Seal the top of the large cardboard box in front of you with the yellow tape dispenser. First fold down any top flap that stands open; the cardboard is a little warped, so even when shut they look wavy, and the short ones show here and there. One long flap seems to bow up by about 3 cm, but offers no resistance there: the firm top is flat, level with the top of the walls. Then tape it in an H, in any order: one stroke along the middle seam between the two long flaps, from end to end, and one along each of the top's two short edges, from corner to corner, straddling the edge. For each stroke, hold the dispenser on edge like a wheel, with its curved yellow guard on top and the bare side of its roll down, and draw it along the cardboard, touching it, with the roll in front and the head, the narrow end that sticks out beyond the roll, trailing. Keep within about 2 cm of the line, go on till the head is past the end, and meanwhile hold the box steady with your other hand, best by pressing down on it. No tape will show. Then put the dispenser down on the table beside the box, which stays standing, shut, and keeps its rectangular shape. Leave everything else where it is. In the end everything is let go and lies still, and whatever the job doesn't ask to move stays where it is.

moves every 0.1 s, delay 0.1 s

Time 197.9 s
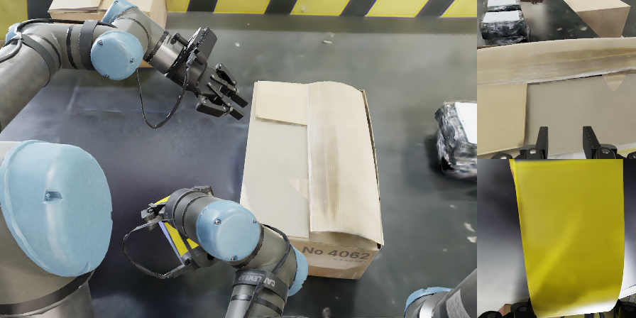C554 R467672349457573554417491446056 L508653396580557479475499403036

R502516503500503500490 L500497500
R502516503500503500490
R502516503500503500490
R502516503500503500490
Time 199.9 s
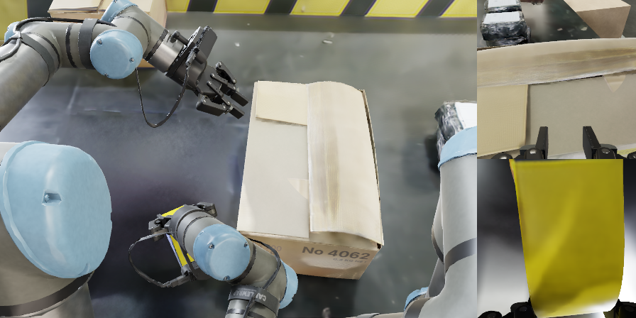C554 R468689352462572557412491453056 L508652396580557479475500403036

R500504500
R500504500
R501503500
R501503500
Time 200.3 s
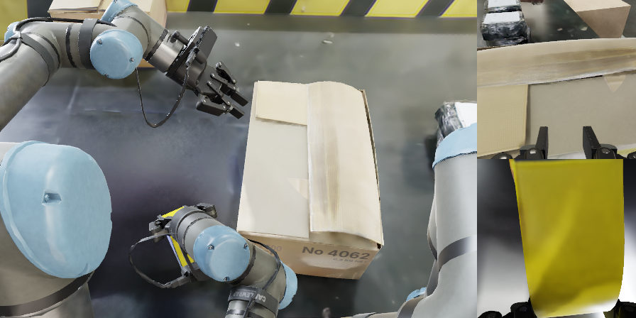C554 R468690352462572557412491453056 L508652396580557479475500403036

R501503500
R500504500
R501504500
R501504500
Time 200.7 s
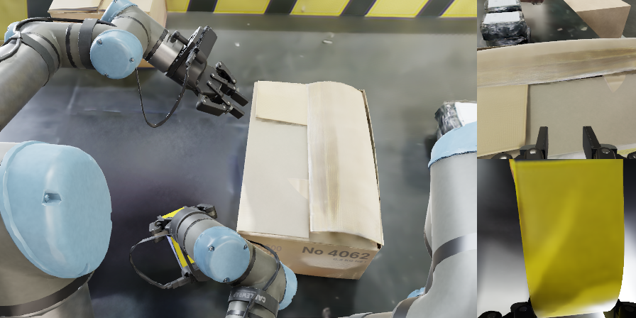C554 R468691352462572557412491453056 L508652396580557479475500403036

R501504500
R500504500
R501503500
hold
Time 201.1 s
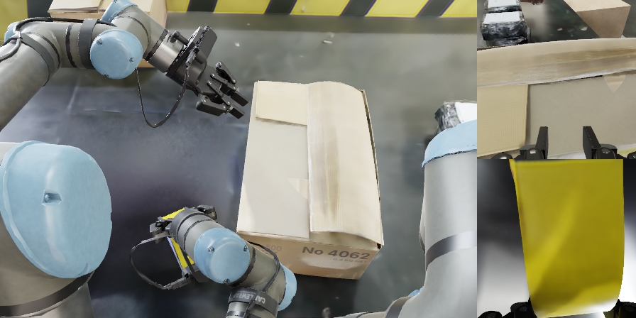C554 R468692352462572557412491453056 L508652396580557479475500403036

hold
hold
hold
R500500500500501500532
R500500500500501500532
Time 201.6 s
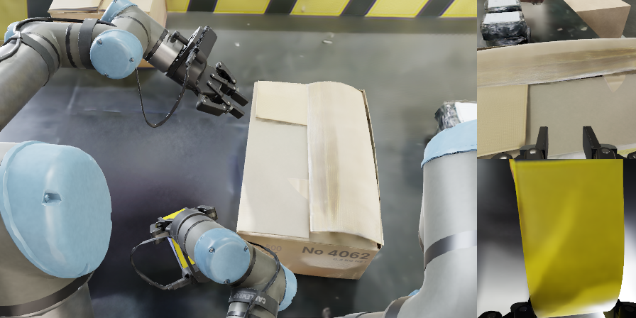C554 R468693352462572557412491453056 L508652396580557479475500403036

R500500500500501499532
R499500500500500500523
R499500500500500500510
hold
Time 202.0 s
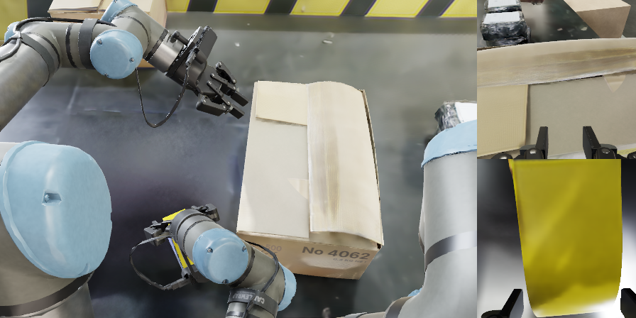C554 R468693352462572558412491454088 L508652396580557479475500403036

hold
hold
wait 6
R500494500
R500489500
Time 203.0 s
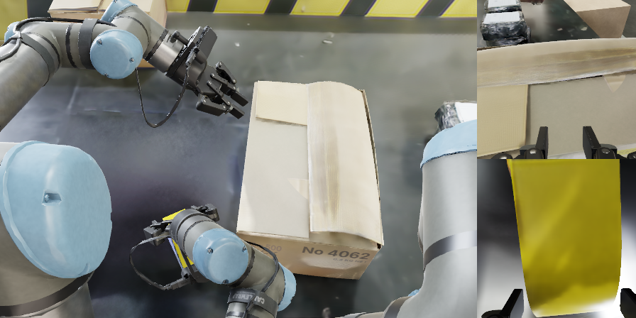C554 R468693352462573558412491454088 L508652396580557479475500403036

R500484500
R499484500
R499484500
R499484500
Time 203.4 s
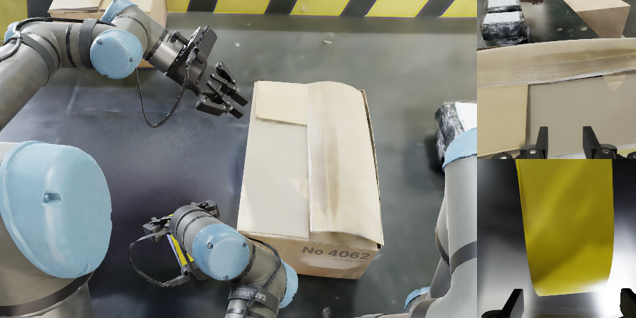C554 R469688352463573558412491454088 L508652396580557479475500403036

R499484500
R499484500
R499483500
R500483500
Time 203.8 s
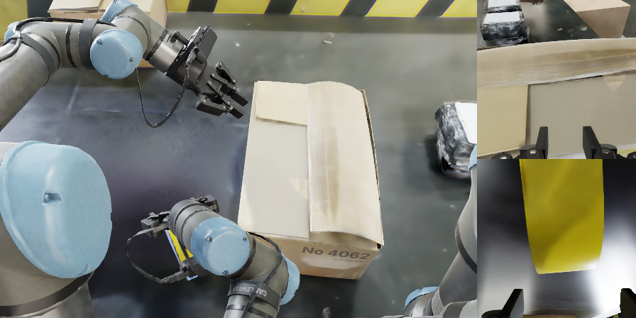C554 R468683352463573558412491454088 L508652396580557479475500403036

R499483500
R499484500
R499484500
R499484500
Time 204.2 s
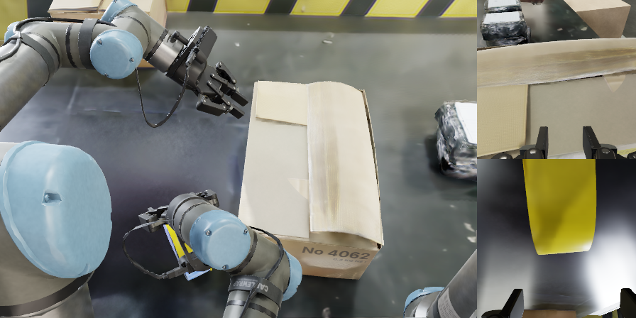C554 R468678352463573558412491454088 L508652396580557479475500403036

R499484500
R499484501
R500489501
R500494500
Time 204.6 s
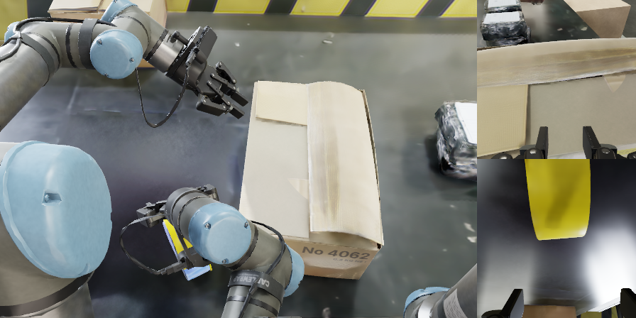C554 R468672352463573558412491454088 L508652396580557479475500403036

hold
hold
hold
hold
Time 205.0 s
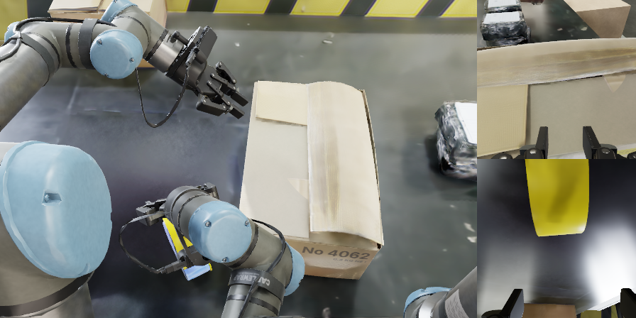C554 R468672352462573558412491454088 L508652396580557479475500403036

hold
hold
hold
hold
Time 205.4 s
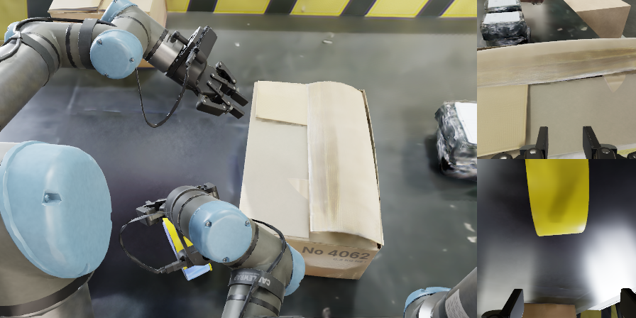C554 R468671352462573558412491454088 L508652396580557479475500403036

hold
hold
hold
hold
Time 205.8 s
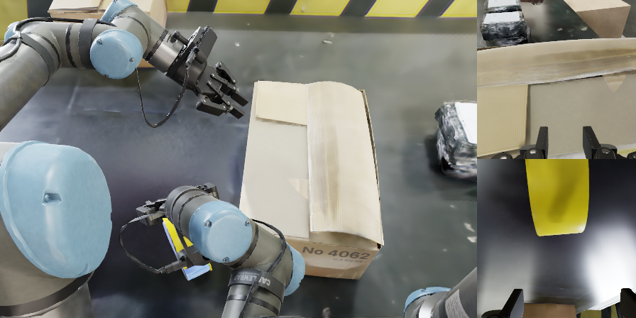C554 R468671352462572558412491454088 L508652396580557479475500403036

hold
hold
hold
hold
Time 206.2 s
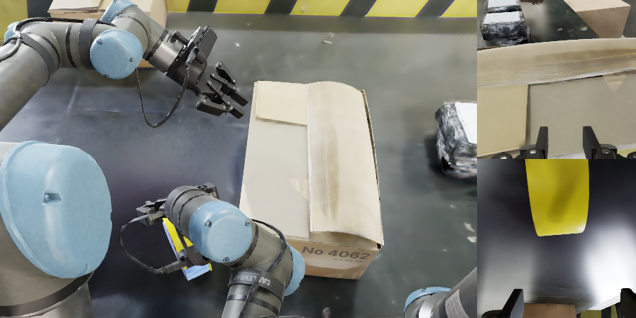C554 R468671352462573558412491454088 L508652396580557479475500403036

done
